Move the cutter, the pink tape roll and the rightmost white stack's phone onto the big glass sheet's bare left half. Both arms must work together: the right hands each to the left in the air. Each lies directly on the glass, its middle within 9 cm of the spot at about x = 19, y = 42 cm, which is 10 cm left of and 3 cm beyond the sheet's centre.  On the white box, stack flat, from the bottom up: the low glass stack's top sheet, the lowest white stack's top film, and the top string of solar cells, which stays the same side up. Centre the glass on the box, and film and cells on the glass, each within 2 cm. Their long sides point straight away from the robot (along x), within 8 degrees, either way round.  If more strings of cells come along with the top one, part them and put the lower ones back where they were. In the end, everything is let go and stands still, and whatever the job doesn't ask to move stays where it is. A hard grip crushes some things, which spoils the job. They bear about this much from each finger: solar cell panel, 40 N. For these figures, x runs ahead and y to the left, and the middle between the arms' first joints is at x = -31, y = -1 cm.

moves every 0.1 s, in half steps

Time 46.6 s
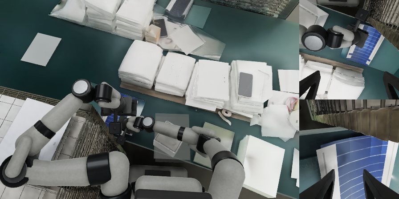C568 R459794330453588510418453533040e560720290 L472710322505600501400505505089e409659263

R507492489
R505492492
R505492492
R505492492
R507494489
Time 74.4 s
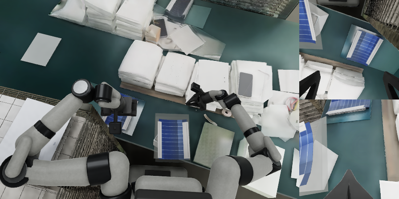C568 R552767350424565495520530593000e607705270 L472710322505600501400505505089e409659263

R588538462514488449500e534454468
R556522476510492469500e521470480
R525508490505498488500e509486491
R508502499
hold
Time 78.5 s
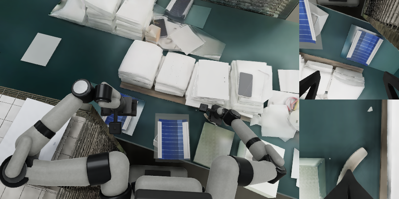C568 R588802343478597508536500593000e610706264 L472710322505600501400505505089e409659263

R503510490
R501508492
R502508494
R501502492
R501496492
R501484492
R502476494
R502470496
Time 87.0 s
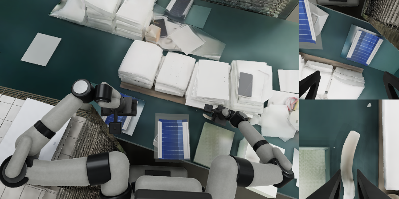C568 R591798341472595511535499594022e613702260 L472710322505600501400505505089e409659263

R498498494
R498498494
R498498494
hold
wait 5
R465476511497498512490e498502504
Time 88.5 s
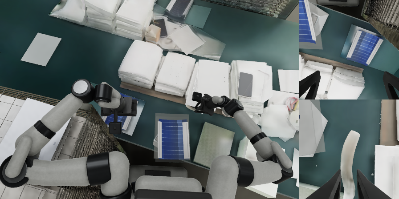C568 R562773346445583501521513597022e612701263 L472710322505600501400505505089e409659263

R506512494
R504508494
R504508496
R502506496
hold
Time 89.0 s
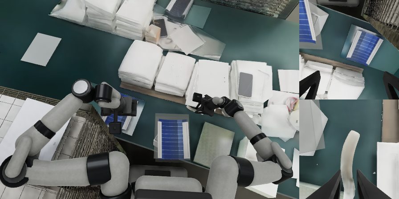C568 R563774345445583500522515596022e612702263 L472710322505600501400505505089e409659263

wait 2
R496496506500502504490e498504502
R482484527499510514490e491516511
R468464556498518528490e479534522
R448438582497524544490e466550532
R434418593494530561490e453558539
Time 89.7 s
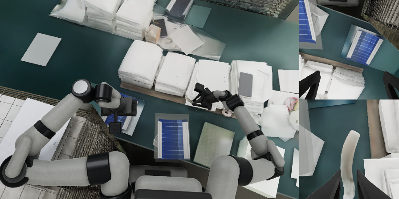C568 R557766357428569506531524592022e607708267 L472710322505600501400505505089e409659263

R431402597491532575490e441564542
R437386595490530589490e431566545
R450372590489528599490e421562544
R469370578489526605490e417556542
R491374565492522609490e414548538
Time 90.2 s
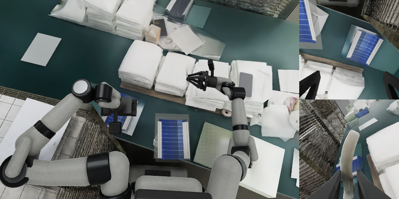C568 R548738377403506524523553581022e592721277 L472710322505600501400505505089e409659263

R512390549495518605490e416540534
R527412536497514596490e422530528
R530436524500512582490e431522523
R529458516501508564490e447514516
R519478509501504540490e467508510
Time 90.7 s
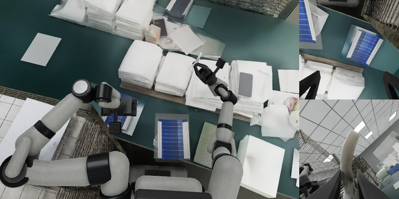C568 R555718385430438536487560579022e575728283 L472710322505600501400505505089e409659263

R508488503501502516490e486502505
R504490502
R504492502
R504492502
R504494502
R504494502
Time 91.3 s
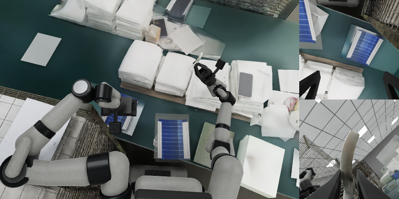C568 R556718386435434536483560578022e573728284 L472710322505600501400505505089e409659263

R502494502
R502496502
hold
R500496500
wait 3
L502496506502498498500e500502502
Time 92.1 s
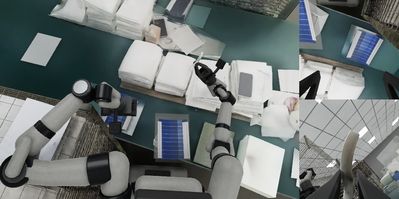C568 R556718386435433536483559579022e573728284 L472710322505600501400505505089e409660264

L512484521504492494500e501506508
L525468542507484487500e505510516
L541446563513476481500e508512526
L554426578514474477500e515510537
L570416583512472473500e524508550
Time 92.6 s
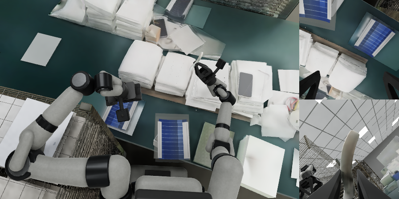C568 R556718386435433536483559579022e573728284 L481699335518598509403519487089e411661270

L584406586512472473500e534498560
L602398581512476473500e547484567
L615400572511478479500e561470570
L630404559509478485500e575456569
L640410546509480491500e589440562
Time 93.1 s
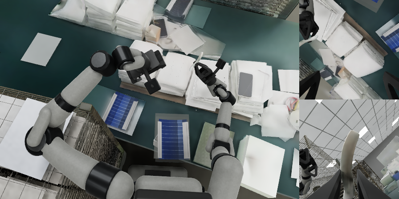C568 R556718386435433536483559579022e573728284 L506678353531593520413536466089e425656285

L641420532510482499500e600430551
L634434521512482505500e605424537
L627444509515482511500e608424520
L611456504517482513500e605428507
L592464501519484515500e594438495
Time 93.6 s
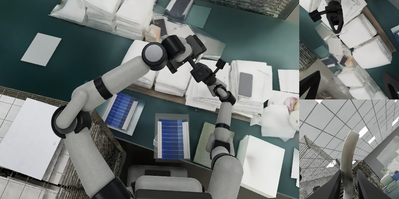C568 R556718386435433536483559579022e573728284 L533667358521592532418534455089e447640292

L570474501519486513500e580450490
L550480500517488509500e559464488
L530488502510492505500e537478491
L512492503504496502500e518490495
L500496506
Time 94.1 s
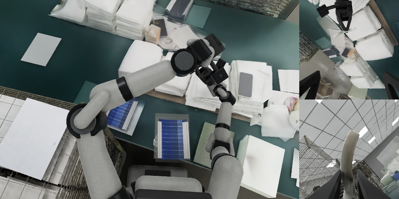C568 R556718386435433536483559579022e573728284 L545663357512590542419533452089e460632290

L496500504
L496500502
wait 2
L502502502e500502502
L512510499496500494500e501510510
L526522496489502487500e502524522
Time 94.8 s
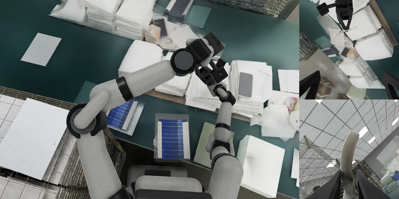C568 R556718386435433536483559579022e573728284 L545663358513590542420534451089e460634291

L542534495482504479500e501540536
L555542488476504472500e503554544
L563548484472504466500e504566550
L565548483467504462500e504580552
L565546483461500457500e504594552
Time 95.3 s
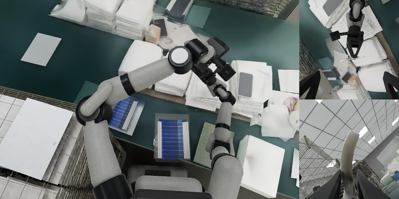C568 R556718386435433536483559579022e573728284 L557671357535590525429543445089e461646301

L563540486456498451500e506606550
L557536488454494449500e507618544
L548530497450490447500e511626535
L536528505446488446500e512634525
L523526516444484446500e515638513
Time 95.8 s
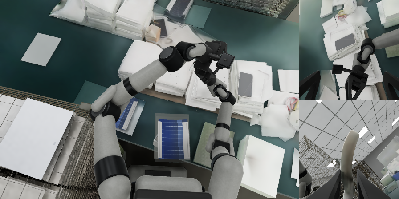C568 R556718386435433536483559579022e573728284 L569679357575566495458542419089e463677310

L508530526442478448500e516640499
L494536532442476448500e519640487
L479542540440474450500e520638473
L465556547438472452500e523630462
L455566549441472456500e527622452
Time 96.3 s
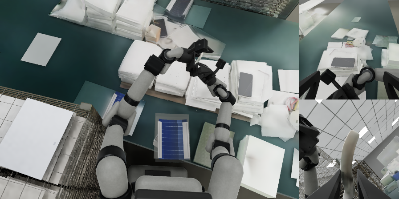C568 R556718386435433536483559579022e573728284 L564689368597525493491506401089e468709305

L447578546443472460500e528612444
L441586542443472464500e530600440
L440592532448472468500e528588438
L444594526452474471500e528576438
L447590516458478475500e526562442
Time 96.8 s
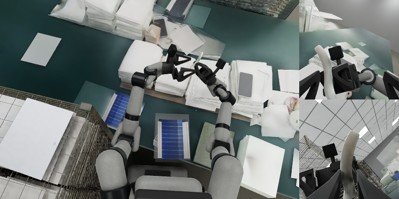C568 R556718386435433536483559579022e573728284 L550711378599499512511461408089e474731292

L451582512462480479500e524550448
L460566505471484484500e519538457
L472548500479488487500e516526469
L482524499487492491500e511516479
L490508501494496494500e505506492
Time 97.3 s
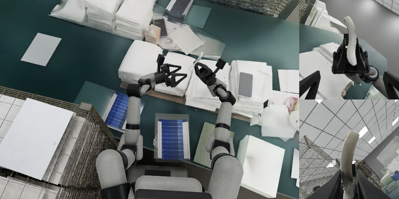C568 R556717386435433536483559579022e573728284 L543725378597493523515443419089e477738283

L494498502
L496496502
L496496502
L496496502
L496496502
L496498500
hold
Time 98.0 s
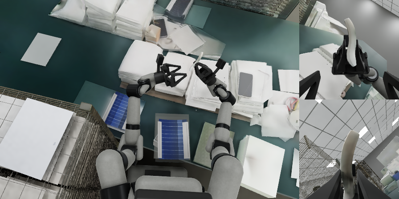C568 R556717386435433536483559579022e573728284 L543724379597492524515442420089e478738283

hold
hold
hold
hold
hold
L508498503498500500460
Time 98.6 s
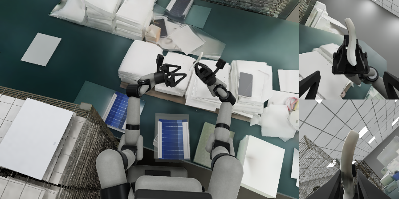C568 R556717386435433536483559579022e573728284 L542724379597492524515442420082e478738283

L519496507496500500460
L523494508496502500471
L518498505498502500492
L516496505
L518500505
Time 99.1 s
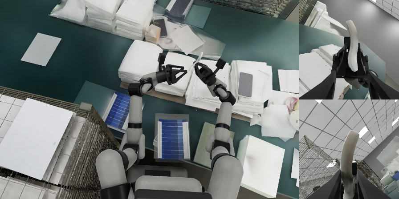C568 R556717386435433536483559579022e573728284 L545724380597492525515439422044e480737284

L520500505
L520496505
L518494505
L518496503
L516498503
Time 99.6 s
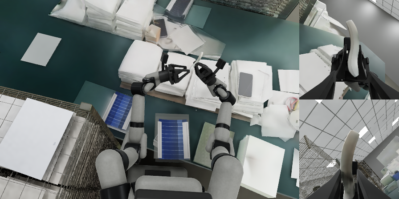C568 R556717386435433536483559579022e573728284 L548724381597492525515439422044e482736285

L516498505
L516498505
L516496503
L516496503
L516498503
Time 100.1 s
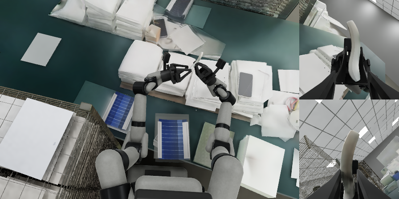C568 R556717386435433536483559579022e573728284 L551724381597492525515439422044e483736286

L518498503
L516496505
L512496503
L512496503
L512498501
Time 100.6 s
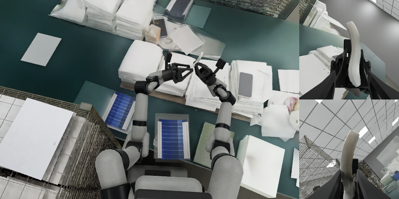C568 R556717386435433536483559579022e573728284 L552723382597492525515439422044e484735286

L512498501
L508498501
L508500501502500504460
L506498502502500504460
L508498499502502502470
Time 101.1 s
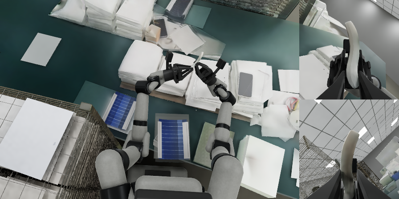C568 R556718386435434537484560578022e573728284 L553723382597493525515439422019e484735287

L504500502502500502481
L504500502502500502481
L502500502500500502481
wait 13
R496500498500500500527
R496500498500500500527
R496500500500500500523
R500504502498500500505
